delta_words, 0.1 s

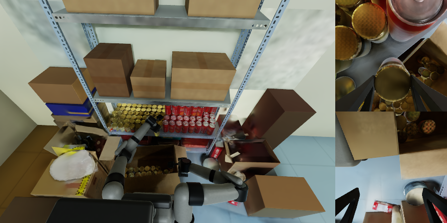R 132 1048 403, 1 100 1, 4 -1 100, 89. L -76 949 709, 25 93 27, 76 -1 -65, 49. Camera 1038, 1 72 70, 100 -2 0

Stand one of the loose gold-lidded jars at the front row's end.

L up 3 away 4 ccw 1 close 19
